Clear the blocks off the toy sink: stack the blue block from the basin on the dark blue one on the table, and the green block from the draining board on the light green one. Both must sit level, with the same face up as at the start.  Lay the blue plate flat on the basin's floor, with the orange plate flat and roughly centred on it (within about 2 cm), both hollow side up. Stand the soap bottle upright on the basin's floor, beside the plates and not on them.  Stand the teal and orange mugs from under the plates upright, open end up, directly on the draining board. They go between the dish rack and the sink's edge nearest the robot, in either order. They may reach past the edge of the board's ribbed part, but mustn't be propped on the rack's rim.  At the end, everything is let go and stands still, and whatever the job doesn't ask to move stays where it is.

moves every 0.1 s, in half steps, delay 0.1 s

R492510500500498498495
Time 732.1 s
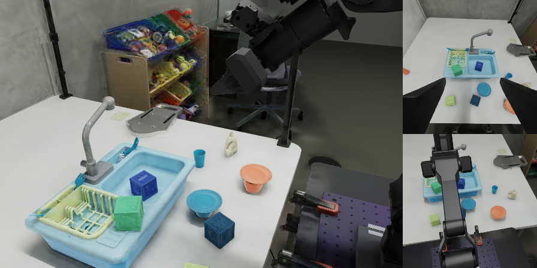C530 R510551383429564530538500592085

R486522500500498496495
R466548499498494492492
R452566500496490488500
R436590500497484478500
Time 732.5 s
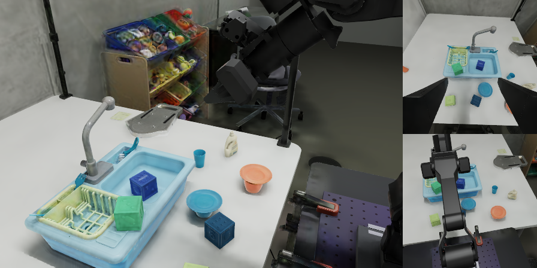C530 R505557383431567527536499593076

R426602500495480472500
R420606497495476468500
R422602499493476468500
R422600497493474466500
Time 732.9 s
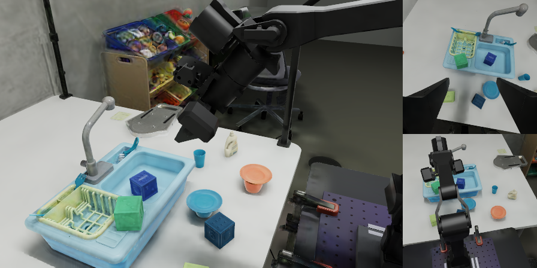C530 R490577384443581515522497598074

R422602499495474466500
R422604499495474468500
R422606499495476470500
R432592500495482476500
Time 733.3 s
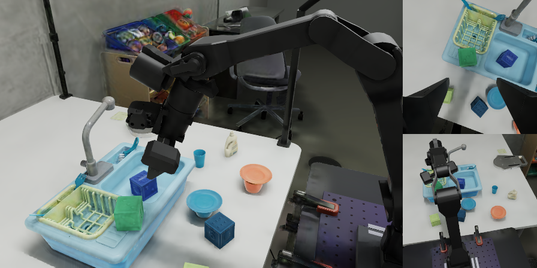C530 R474599383462592503503498600074

R444582498497488482500
R464556499498494490500
R476536499498496494500
R488514502
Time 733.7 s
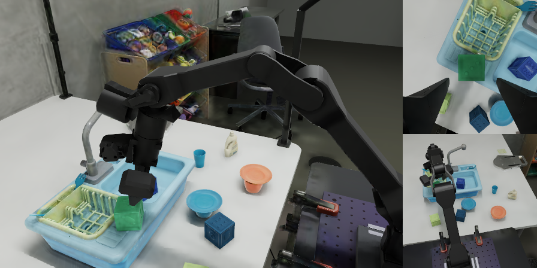C530 R465613383472596498495501600074

R498504502
hold
hold
hold
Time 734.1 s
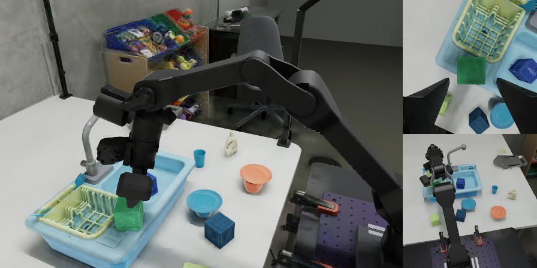C530 R463615383473596497494501600074

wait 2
R494514498
R488524498500500502500
R486540498
R488550498500502500500
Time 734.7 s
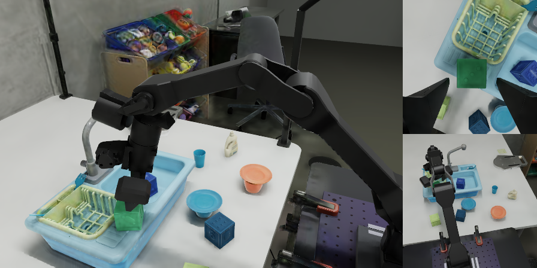C530 R462617383473596497494501600074

R488544498
R490536500
R494524500
R498516500
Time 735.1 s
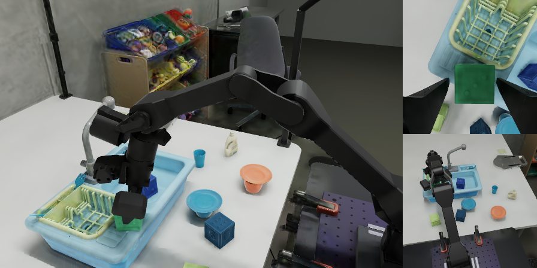C530 R460626382473596497494501600074

R500506500
hold
hold
hold
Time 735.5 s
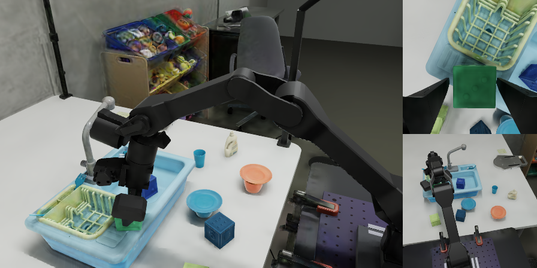C530 R460627382472596497495501600074

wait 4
R500500498500500500461
R500500500500500500461
R500502500500500500475
R500500500500500500494
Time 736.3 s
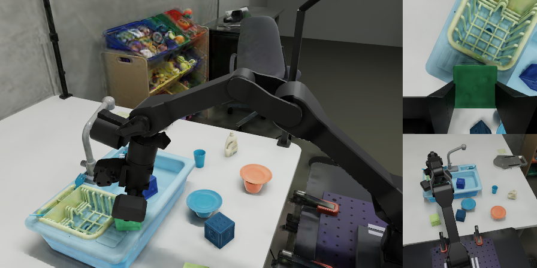C530 R460627382473596497495501600042

R500498500500500500494
R498498500500500502494
R500502500500500500504
hold
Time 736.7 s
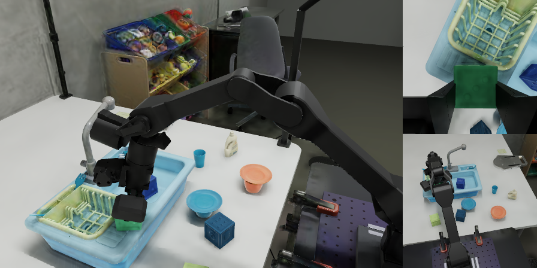C530 R460627382472596497495501600042

hold
hold
hold
R506492496
R512484490
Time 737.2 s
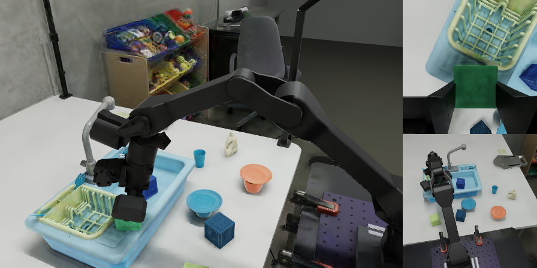C530 R460627382473596497495501600042

R533476473500506500500
R551474460500512500500
R576486442500520500500
R590496433500524500500
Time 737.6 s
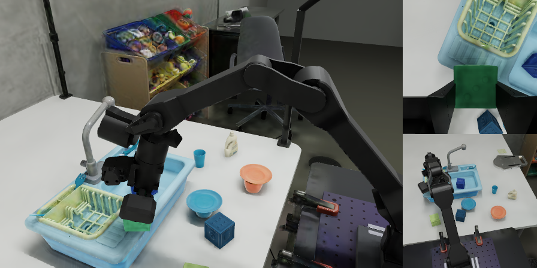C530 R468622376472596499500501600042

R596516427498526500500
R596528429498526500500
R578542448500520500500
R561550462500514500500
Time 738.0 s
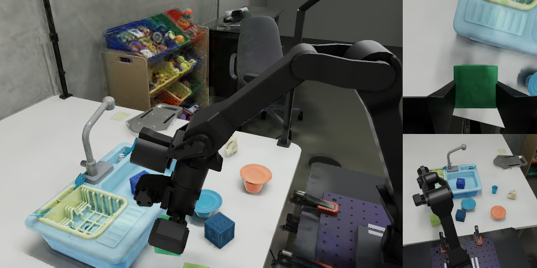C530 R486626363473596504518501598042

R537540479500506502500
R522526487
R506512494
hold
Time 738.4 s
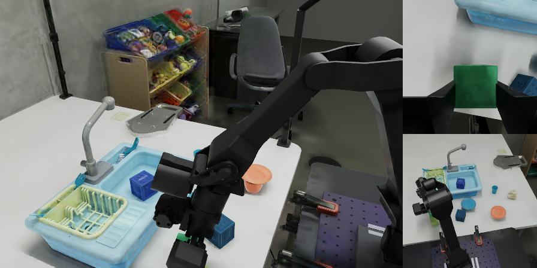C530 R493632358472596505522501597042

hold
hold
R506506498
R512512494500502500500
R516520491
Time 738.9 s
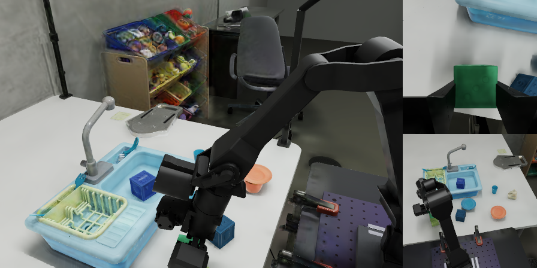C530 R494633358472596505522501597042

R512522492
R508520496
R504518498
R502514500
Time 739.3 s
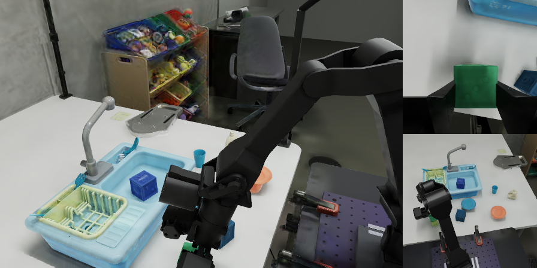C530 R496637357472596505523501597042

R502510500
R500504500
hold
hold
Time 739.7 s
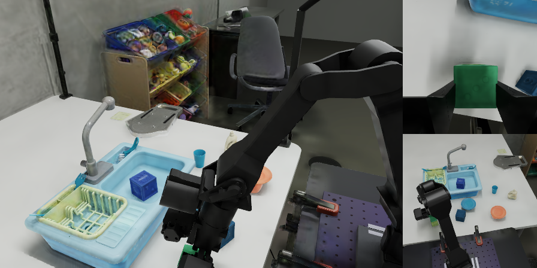C530 R496639357472596505523501597042

hold
R500500500498500500525
R500500500498500500525
R500498500500500500516
hold
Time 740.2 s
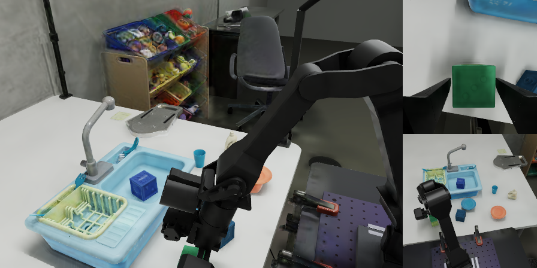C530 R496639357472596505523501597069

hold
hold
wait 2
R500490500500500500507
R500478502500500500507
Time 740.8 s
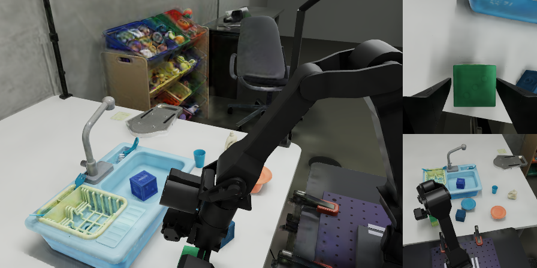C530 R496638357472596505523501597069

R496450510500502500505
R491428518500504502500
R477434543502510504500
R466450563502514506500
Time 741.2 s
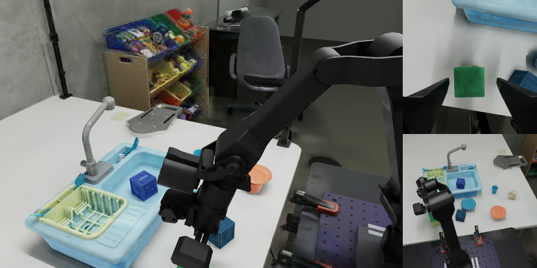C530 R495628360471596506525501597075

R451476592504520508500
R442494610506522508500
R440506618506526510500
R438504618506526512500
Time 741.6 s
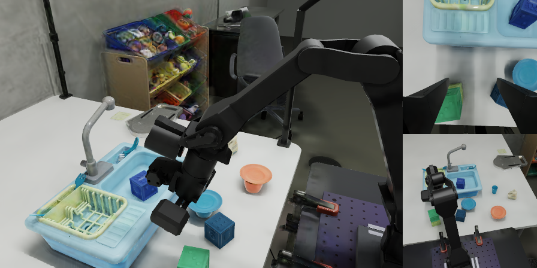C530 R485624379468594513539501592075

R440508618506526510500
R438508618506526510500
R440510618506524508500
R440510618506522508500
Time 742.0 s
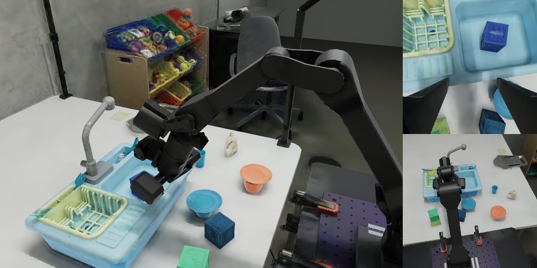C530 R473626403464591523554500584075

R449514600504518506500
R455516585502514506500
R470512555502508504500
R481508535
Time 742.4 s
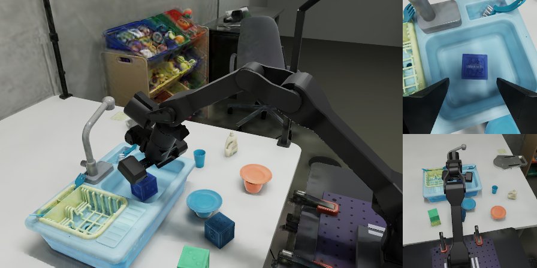C530 R464629422463588529564501577075

R492504514
R498504504
hold
hold
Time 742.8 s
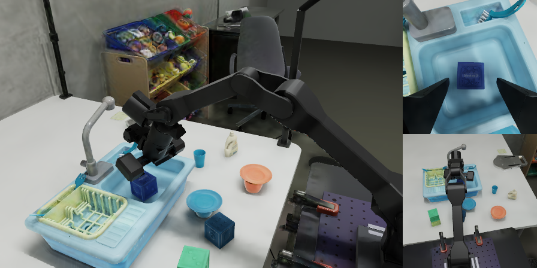C530 R462630425463588530565501576075

hold
R496514500
R490528502498502500500
R488542506
R488548506
R490544506
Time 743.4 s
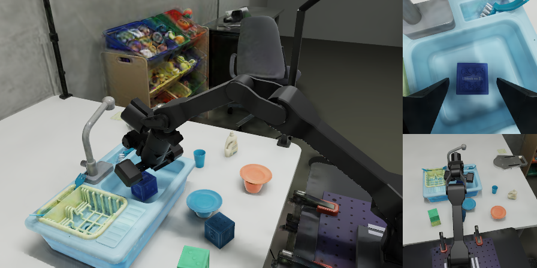C530 R461636425464588530565501576075

R492536506
R494520504
R496512502
R498506500
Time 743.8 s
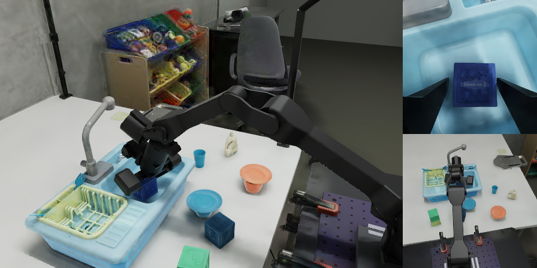C530 R460643426464588530565501576075

hold
hold
hold
hold
R500500502500500500460
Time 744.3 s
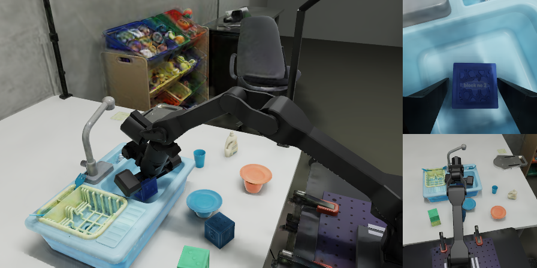C530 R460643426464588530565501576075

R500498500500500500460
R500500500500500500475
R500500500500500500494
R500500500500500500495
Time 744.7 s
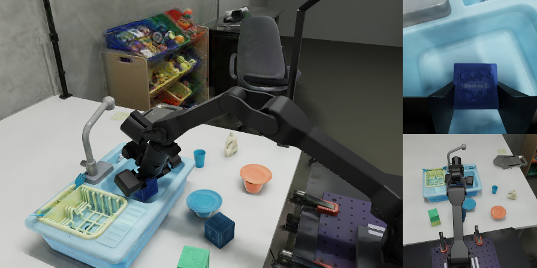C530 R460643426464588530565501576041

R500500500500500500494
R500498502500500500504
hold
R500486500
R502476500
R506444496
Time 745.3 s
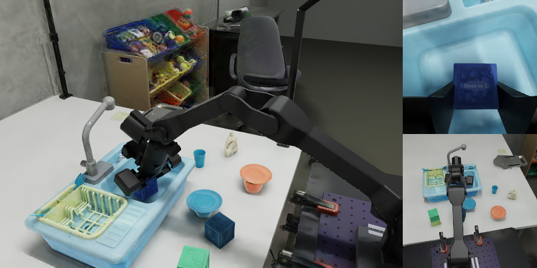C530 R460642426464589529565501576041

R508420494
R529418483500502500500
R549430472500504500500
R584462453500506498500
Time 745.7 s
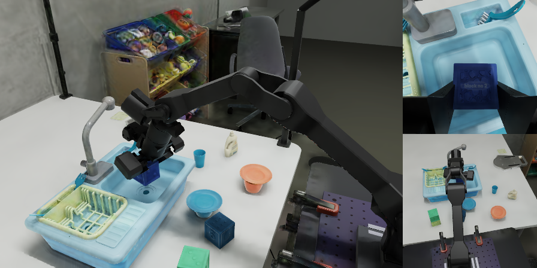C530 R462629425464588529565502576041

R604482441500506498500
R616498434500506498500
R616500434500506500500
R614510432500508500500
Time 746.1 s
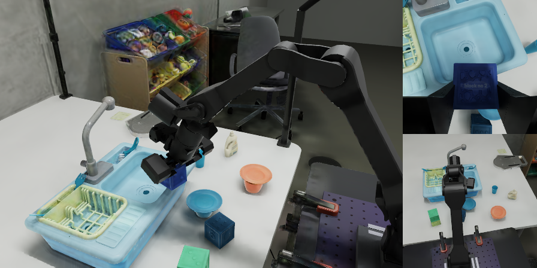C530 R484623412466589531569501573041

R612518432498506500500
R594536445498504500500
R571548456500504500500
R543542471
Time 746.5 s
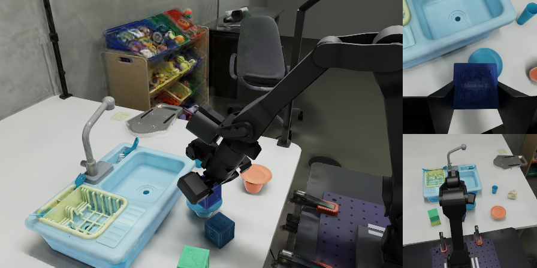C530 R504628400467589532571501570042

R525530483
R508512494
R504504498
hold
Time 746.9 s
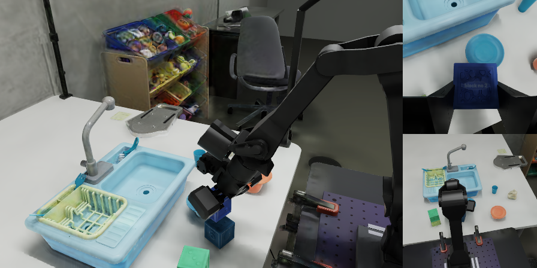C530 R509633396467589532572502569042

hold
R504506496
R510512490
R514520488
R512524490
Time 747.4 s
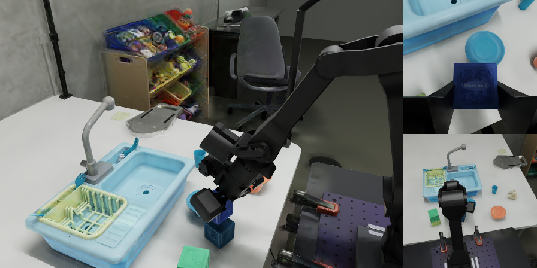C530 R510634395467589532572501569042

R506522494
R504520498
R502514500
R502510500
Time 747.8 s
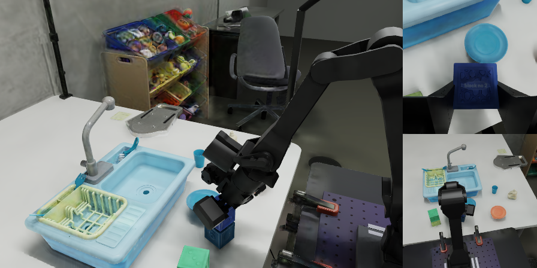C530 R511638394467589533572501569042

R500504500
hold
hold
hold
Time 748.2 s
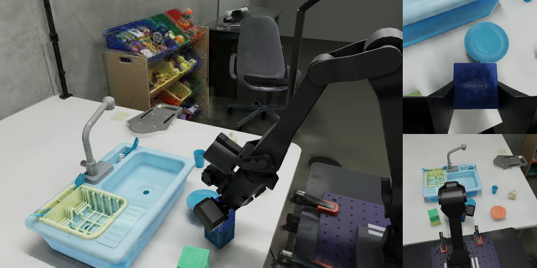C530 R511639394467589533572501569042

R500502500500500498526
R502500500500500498526
R498498500500500500516
hold
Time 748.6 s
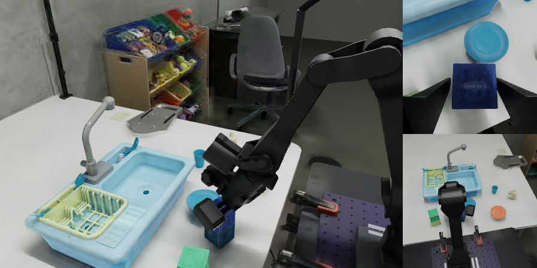C530 R511639394468589533572501569069

hold
hold
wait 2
R500488500
R502476500
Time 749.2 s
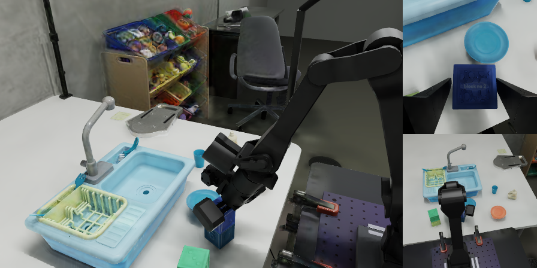C530 R511639394467589533572501569068

R502456504500502502500
R502442506498504502500
R502450510488516506500
R504466514478528507500
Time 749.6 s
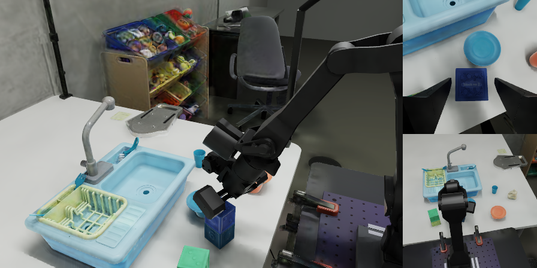C530 R512630395467589532574503567068

R505488522468540511500
R505500528466546513500
R507514534464548513500
R509522534464548513500
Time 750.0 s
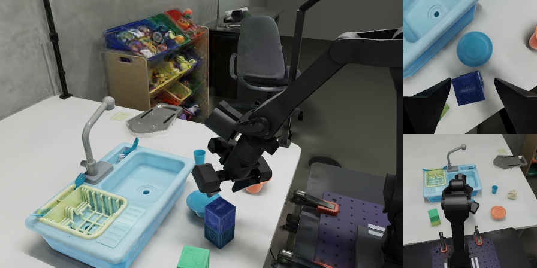C530 R513628400468592522589521542068

R509530538464548513500
R509536540464548513500
R507536538468542513500
R507534534474534511500
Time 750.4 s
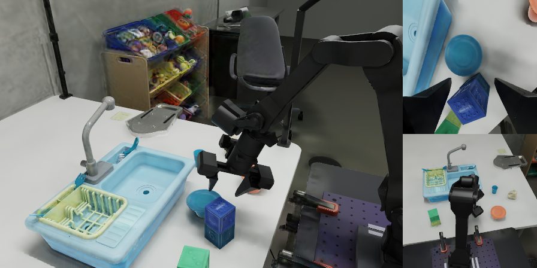C530 R515634408465593511594534503068

R505526526482522505500
R503520518490514504500
R500510510496506502500
R500506502
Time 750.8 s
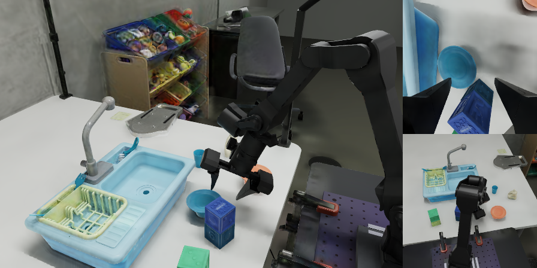C530 R516639413463593506591538486068

hold
hold
hold
hold
R500514500500500500460
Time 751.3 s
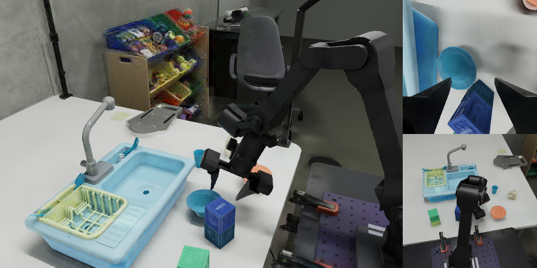C530 R516640413462592506591538485068

R500526502500500500460
R496534500500500500472
R492534500500500500493
R494524500500500500508
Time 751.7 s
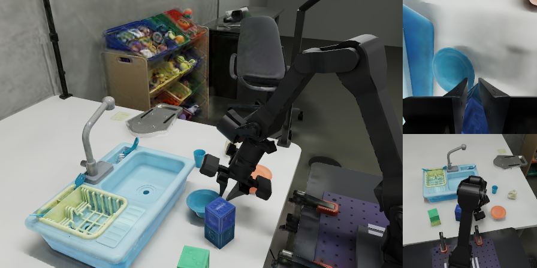C530 R515645413462592506591538486021

R496514500
R496506500
hold
hold
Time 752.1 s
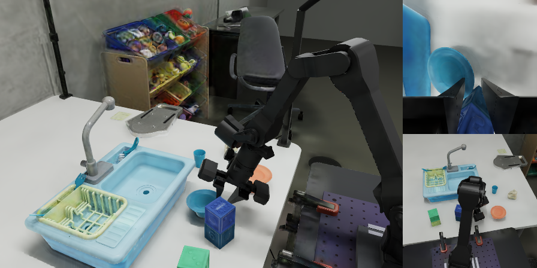C530 R514647413462592506591538486025

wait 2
R500500502500500500495
R500500502500500500495
R500500500500500500490
R500500500500500500491
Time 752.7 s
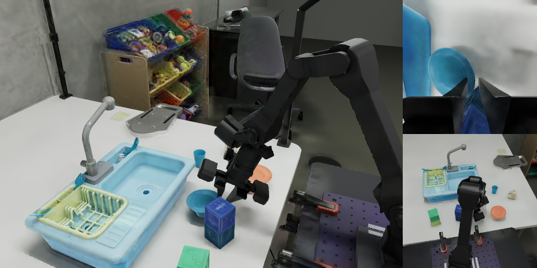C530 R514647413462592506591538485017

R502500500500500500495
R500498500500500502495
R500500500500500500495
hold
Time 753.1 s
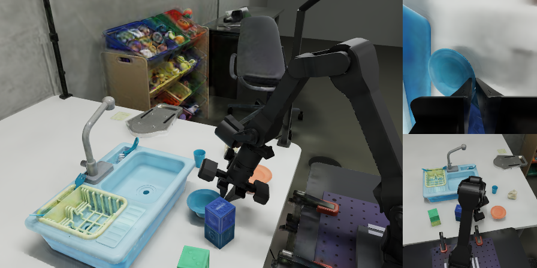C530 R514647413462592506591539485004

hold
hold
R500500500500500500505
R502486500
R504474500
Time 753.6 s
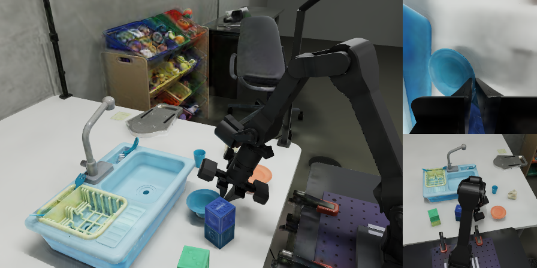C530 R514647413462592506591538485003

R502442498
R500414498
R486394502500504500500
R476392505500506500500
